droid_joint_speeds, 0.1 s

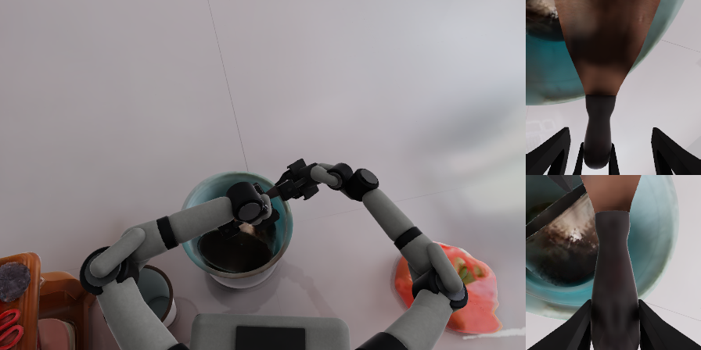R joints -58 42 -50 -91 9 -14 -65, 503 -9 423, 1 65 -76, 74 50 44, 31. L joints -78 41 -60 -116 -74 -73 -53, 444 57 456, 57 6 -82, 64 59 49, 59. Camera 41 33 1373, 47 1 -88, 5 -100 1

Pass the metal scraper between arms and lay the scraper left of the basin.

[0.07, -0.09, 0.11, 0.16, -0.09, -0.30, -0.02, 1.00, -0.22, -0.12, -0.24, 0.09, -0.11, 0.10, 0.19, 0.35]
